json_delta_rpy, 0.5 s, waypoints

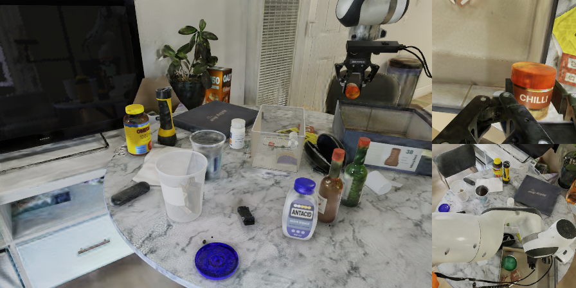R 590 -383 182, -1 -3 -100, 80 60 -3, 45. Camera 149 607 458, 69 -57 -45, -64 -77 0

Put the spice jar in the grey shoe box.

{"arm": {"position": {"x": -31.5, "y": -64.1, "z": -99.7}, "rotation": {"roll": 2.0, "pitch": -0.6, "yaw": -1.3}, "grip": 0.04}}
